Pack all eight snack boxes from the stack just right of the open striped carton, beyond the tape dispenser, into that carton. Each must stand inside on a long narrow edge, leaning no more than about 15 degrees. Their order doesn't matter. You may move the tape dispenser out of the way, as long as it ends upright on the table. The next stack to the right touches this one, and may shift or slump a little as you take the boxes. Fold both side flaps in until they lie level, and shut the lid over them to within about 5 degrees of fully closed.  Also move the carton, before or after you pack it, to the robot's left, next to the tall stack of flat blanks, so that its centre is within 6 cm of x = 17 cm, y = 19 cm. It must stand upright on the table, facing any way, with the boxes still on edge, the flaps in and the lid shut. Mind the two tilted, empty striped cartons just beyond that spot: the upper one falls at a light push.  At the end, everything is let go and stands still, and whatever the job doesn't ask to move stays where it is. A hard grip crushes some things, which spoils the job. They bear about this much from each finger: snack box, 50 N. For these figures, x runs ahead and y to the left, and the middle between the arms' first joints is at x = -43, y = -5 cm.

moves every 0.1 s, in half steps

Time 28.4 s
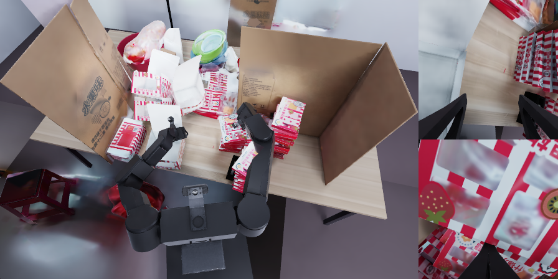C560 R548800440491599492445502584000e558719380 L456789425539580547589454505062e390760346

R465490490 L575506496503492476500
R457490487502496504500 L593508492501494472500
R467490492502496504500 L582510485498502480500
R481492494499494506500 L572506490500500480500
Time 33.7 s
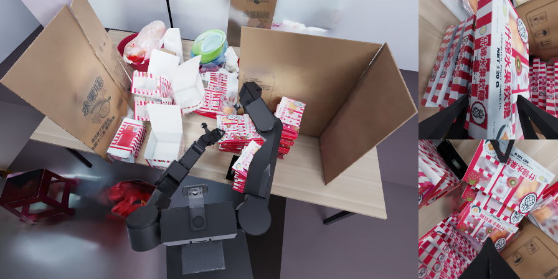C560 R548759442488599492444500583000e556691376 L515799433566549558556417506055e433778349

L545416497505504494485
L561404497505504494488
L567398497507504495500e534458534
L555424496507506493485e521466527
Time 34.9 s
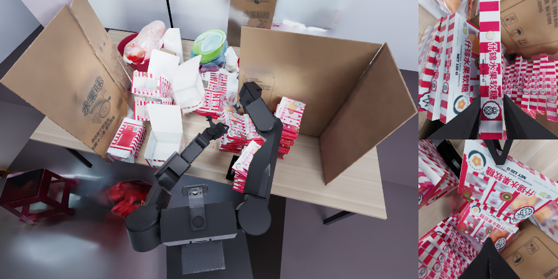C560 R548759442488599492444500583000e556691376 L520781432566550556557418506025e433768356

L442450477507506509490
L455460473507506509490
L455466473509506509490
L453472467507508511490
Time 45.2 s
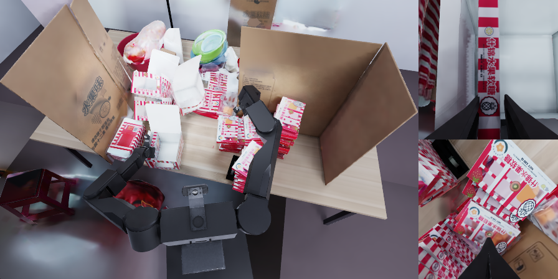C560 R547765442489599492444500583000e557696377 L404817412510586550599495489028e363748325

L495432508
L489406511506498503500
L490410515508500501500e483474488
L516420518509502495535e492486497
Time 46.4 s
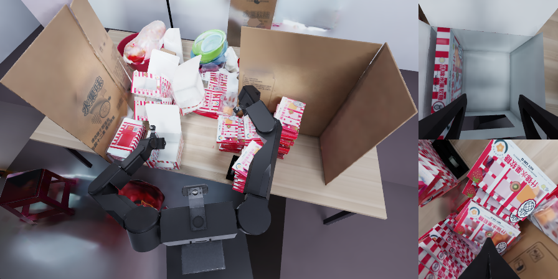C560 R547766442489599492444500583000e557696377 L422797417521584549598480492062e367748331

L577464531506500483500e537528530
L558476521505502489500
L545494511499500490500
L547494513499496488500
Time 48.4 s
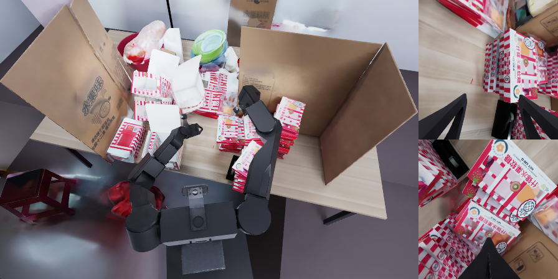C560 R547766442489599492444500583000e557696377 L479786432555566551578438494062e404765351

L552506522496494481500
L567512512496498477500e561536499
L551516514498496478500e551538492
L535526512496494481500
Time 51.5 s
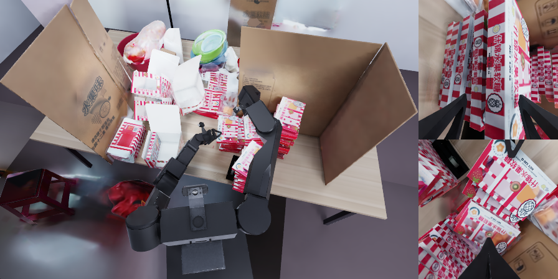C560 R547766442489599492444500583000e557696377 L510808436576545546553415496062e431777350

L534488504
L540486502
L528488503
L512490503e501484512
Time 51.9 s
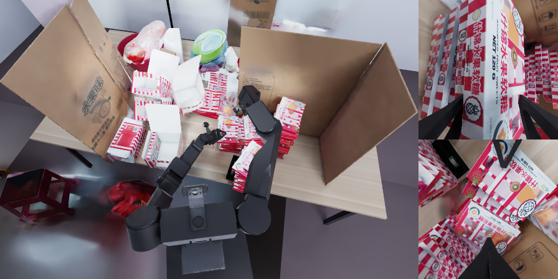C560 R547766442489599492444500583000e557696377 L517807435577545546552415496062e435776351

L499474508502500504494e488480515
L497456508502502504495
L505430509508502501485
L515416508508502501485
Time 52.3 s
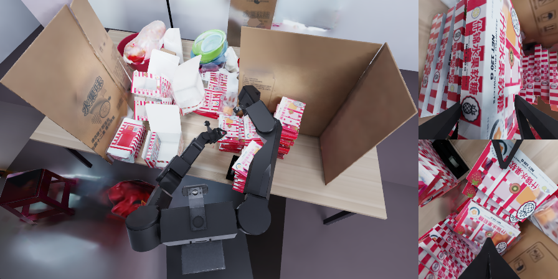C560 R547766442489599492444500583000e557696377 L518803435575548545554416499048e435773353

L530406505508502499488
L542394503510504499500
L540420498508506497485
L530446497509506495492
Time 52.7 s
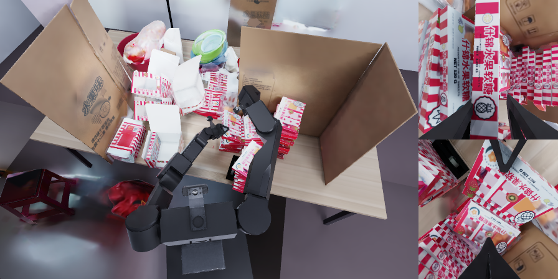C560 R547766442489599492444500583000e557696377 L523792436575547546555416497031e437770355

L510478499504502498485e490482513
L502488502504502500485e485482512
L495488506508504505485
L485488512506498503485
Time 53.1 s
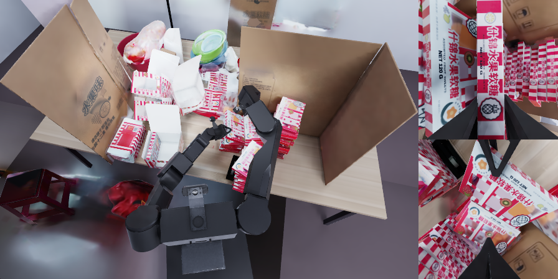C560 R547766442489599492444500583000e557696377 L527791434577546544553415496026e437768356

L471464511506498505492
L457438509506500505492
L437426501511502507492e430474512
L429432490513500511490e421476507
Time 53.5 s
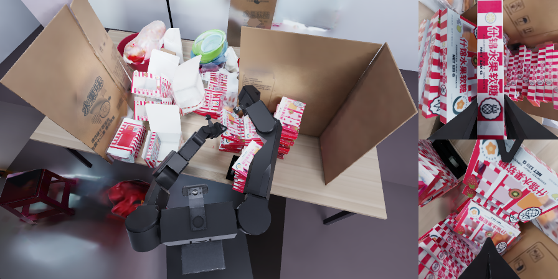C560 R547766442489599492444500583000e557696377 L518786434574550545557418499025e430767357

L440448481512504515490
L449456472513506513490
L445458470512504517490
L435456467514504518490
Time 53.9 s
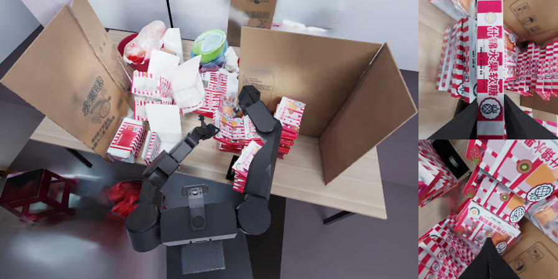C560 R547766442489599492444500583000e557696377 L506783428568558546566425497025e418765356

L431458470514504518490
L431460468512504519490
L435460467512504519490
L435458467514506520490e441478489
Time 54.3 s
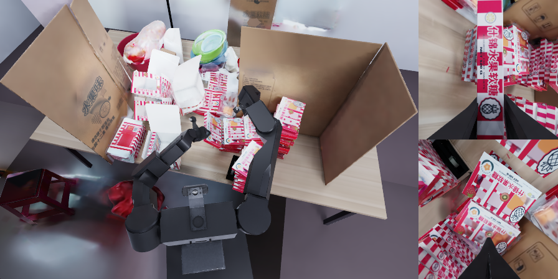C560 R547766442489599492444500583000e557696377 L492781422560565547575434495025e406762354

L433460466514506520490e441476487
L436466463510504517490
L434466464510504519490
L431464466512504519490
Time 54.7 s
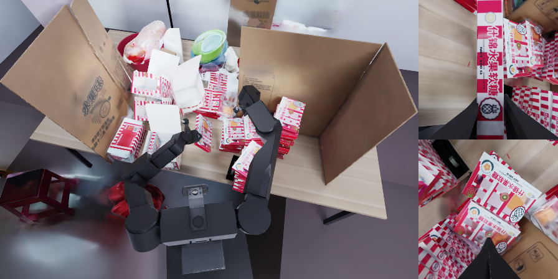C560 R547766442489599492444500583000e557696377 L480778415552571547583444493025e395758351

L431464468512504519490
L431466466512504521490
L431468466512502521490
L434466464510504519490
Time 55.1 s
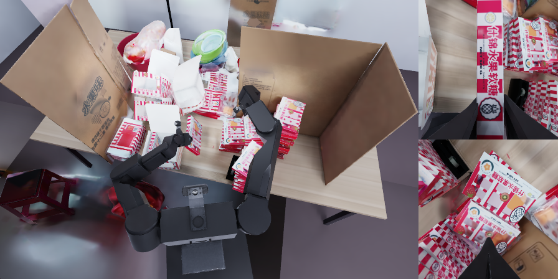C560 R547766442489599492444500583000e557696377 L466776409542576549589456491025e385751348

L431472466510504519490
L424474473512502521490e445464470
L428478476510502521490e449466468
L430484480508502519490
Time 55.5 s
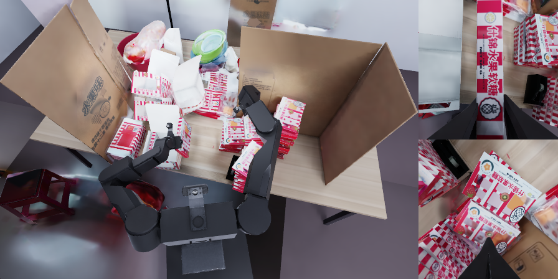C560 R547766442489599492444500583000e557696377 L453774404532579551594468489025e375745342

L425486486510502521490
L421486489512498521490
L422490493510498519490
L426494496510502519490
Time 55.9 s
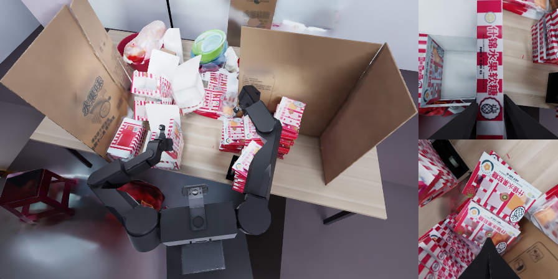C560 R547766442489599492444500583000e557696377 L439775403522581555598481488025e368739336

L425494502510500519490
L445492502507498513490
L455490503507498511490
L459490505509500513490
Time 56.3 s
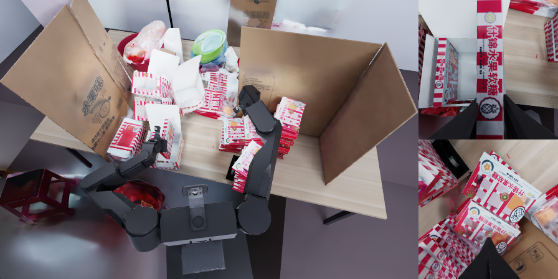C560 R547766442489599492444500583000e557696377 L431776403516580557599490487025e364736331

L451492505507496513490
L455492505505496509490e484494478
L465490506505498509490e488498483
L467494506505496507490
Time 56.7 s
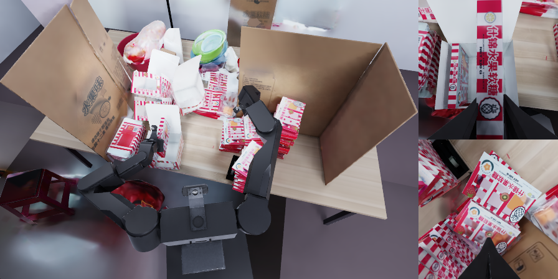C560 R547766442489599492444500583000e557696377 L425774404511579560599496487025e362735329

L468504498501496506490
L468504498501496506490
L468504498501496506490
L470504499501496506490
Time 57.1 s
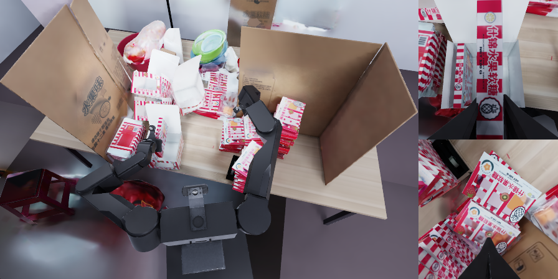C560 R547766442489599492444500583000e557696377 L422775404509579561599498488025e361735328

L476504499
L480502498
L484502498
L484500498
L484502498
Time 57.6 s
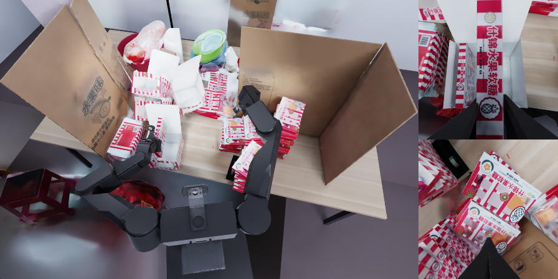C560 R547766442489599492444500583000e557696377 L421775404508579561599499488025e360734327

L484502498
L488500499
L496500500
hold
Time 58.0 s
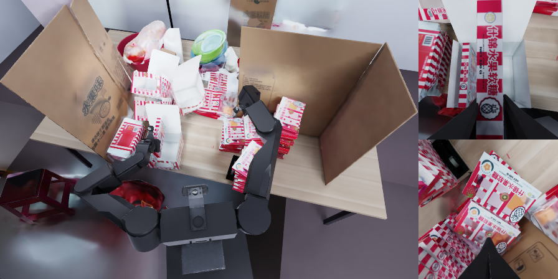C560 R547766442489599492444500583000e557696377 L420775404507579561599500489025e360734327

hold
L508500499
L516500498
L527500497
L528496499
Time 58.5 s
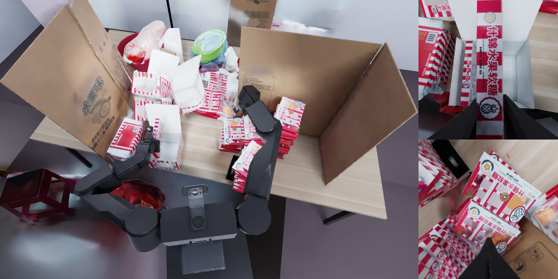C560 R547766442489599492444500583000e557696377 L419776404504579561600501492025e360734327

L534494498502506498490
L534494498502506498490
L539494494500508496490
L543492495500508496490
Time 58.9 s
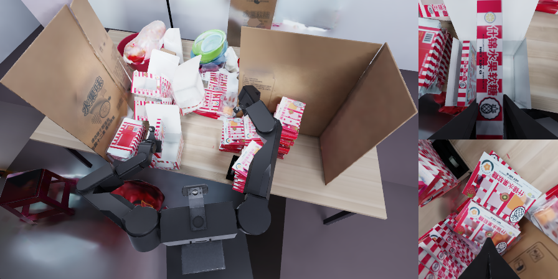C560 R547766442489599492444500583000e557696377 L421777404505579561600501492025e361735329

L535492494502506498490
L530492497502506498490
L527492497502506498490
L524492499502506498490
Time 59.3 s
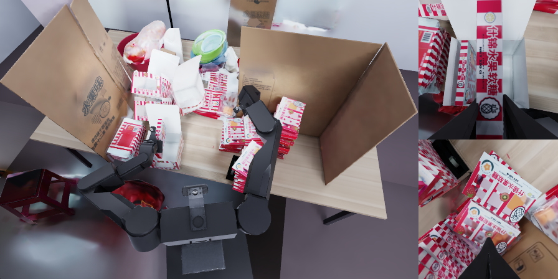C560 R547766442489599492444500583000e557696377 L422777403504579561600501492025e362735329

L525490497502506498490
L524490499502506496490
L518490500502506498490
L508494499
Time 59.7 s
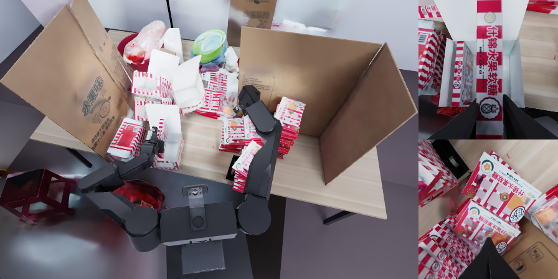C560 R547766442489599492444500583000e557696377 L424776403506579561599500490025e362736330

L504494500
L502494500
L502496500
hold
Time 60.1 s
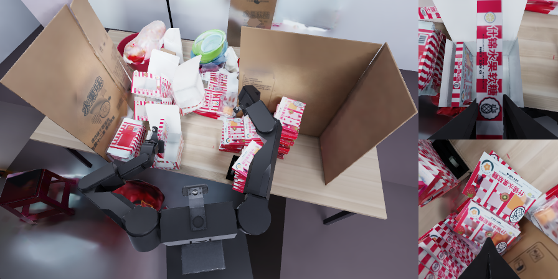C560 R547766442489599492444500583000e557696377 L425776403507579561599500489025e363735330

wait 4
L508500499
L516500500
L524500499
L516500500
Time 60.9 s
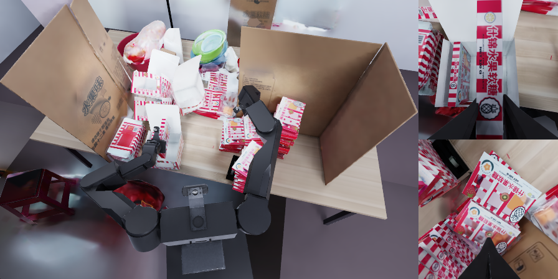C560 R547766442489599492444500583000e557696377 L428776403507579561599500489025e364736332

L512500499
L510500499
L518498500
L520498498
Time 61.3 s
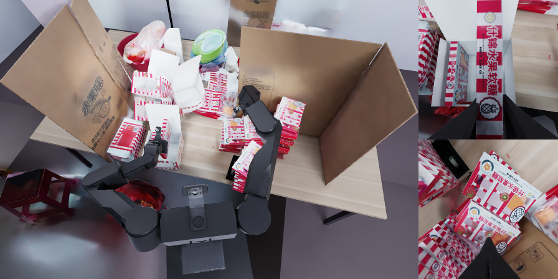C560 R547766442489599492444500583000e557696377 L430776402507579561599500489025e365736334

L512498501
L504500500
hold
hold
R506530501 L486504502
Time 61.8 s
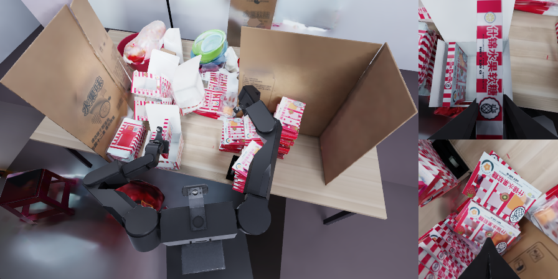C560 R548766442490599493444500583000e557697377 L431775402507579561599500488025e366736335

R512558499 L473506505498498500490
R513580495 L461512506
R517582494 L447512508496492502490
R516572500 L440516511496492502490
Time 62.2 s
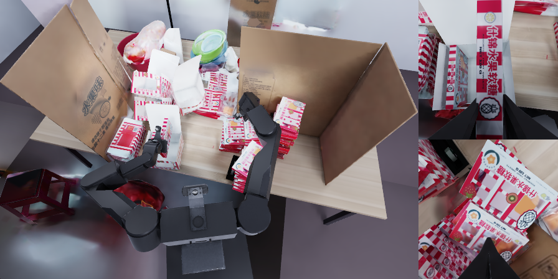C560 R550780441491599492442501582000e559705378 L429775403509578561599500485025e364735332

R518566502 L445518510496492502490
R520570500 L443520510496490502490
R520574500 L445524506494492499490
R518572500 L445524506494492499490
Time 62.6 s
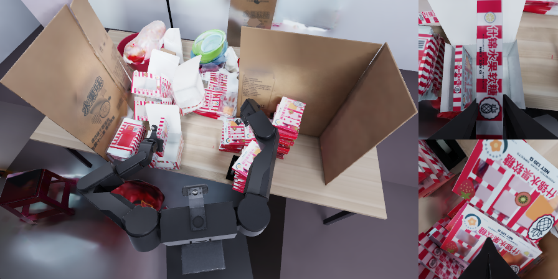C560 R553794441490599492443501582000e559714379 L423775405509579561599500485025e361734329

R516572502 L439522507494492501490
R510572503 L437524507494492501490
R500558502 L443522506494490501490
R484550502 L456530501494490501490
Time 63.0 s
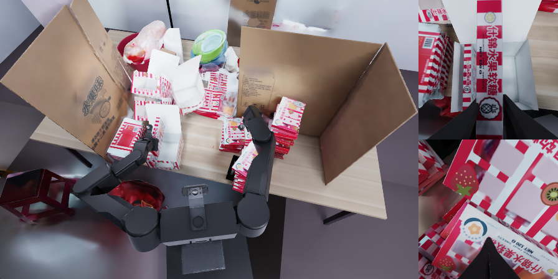C560 R557807440490599491444502583000e557723380 L417777407508580560599500486025e359734325

R477544506 L474538499496494500490
R462530502 L478546498496494500490e499528488
R446516496 L478546498494494501490
R430506492 L482542502496494502490
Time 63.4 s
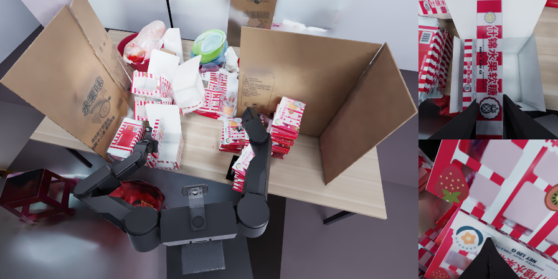C560 R556811441493600494448502585000e555726380 L415782406508580559599500487025e359737324

R411506490497492506500 L485538506
R397506488497490510500 L490546503
R397508488497490506500 L490554499
R413508488497490508500 L489544491
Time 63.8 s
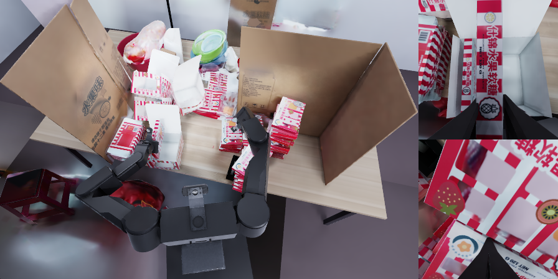C560 R547810440492599494448501585000e554725381 L415786407508580560599500488025e360739324

R431510490497490508500 L486532484496496502490
R467480492497492506500 L489530493492498501490
R494450495 L490540501486498502490
R500448502 L487536505488496501490
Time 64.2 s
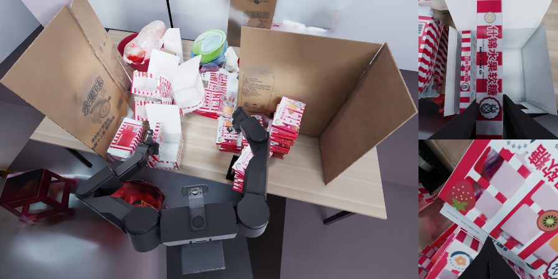C560 R541807439489599491444501583000e554722381 L415791406507582556599500488025e360740325

R511436513 L489540509490496501490
R513434506 L491542507492496501490
R511426507 L489548507490494501490
R515418512 L487554505492496503490
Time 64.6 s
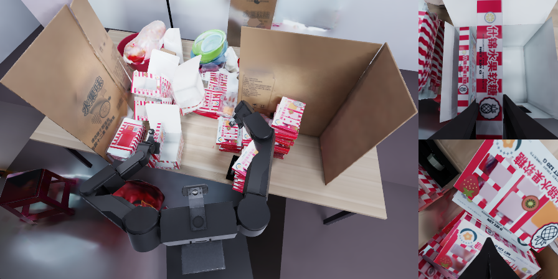C560 R543794440488599491445501583000e557714380 L415795409507584554599500488025e362741327

R517420512 L484562502491496505490
R515426508 L480568498491496505490
R517424508 L480566498493496505490e510534497
R517422508 L476564497493496505490e511534495
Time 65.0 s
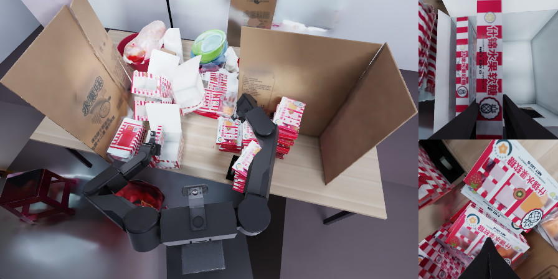C560 R545780441487599491444500583000e558705379 L413803410504585552599503487024e364745328

R519424510 L478564496492494503490
R513454508 L470556501495494508490
R508482503 L466554500497496510490
R504498500 L460558496495496509490
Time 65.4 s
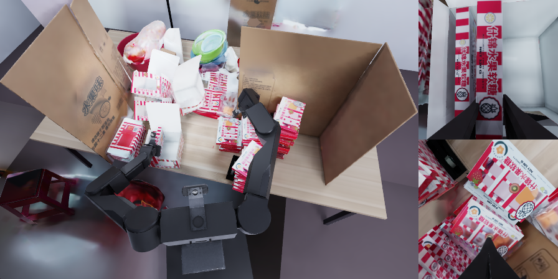C560 R547772442488599492444500583000e557700378 L411808412502585553599506487024e365747328

L453568493493494509490
L459570485490494503490
L474560485490494497490
L483546490493496493490
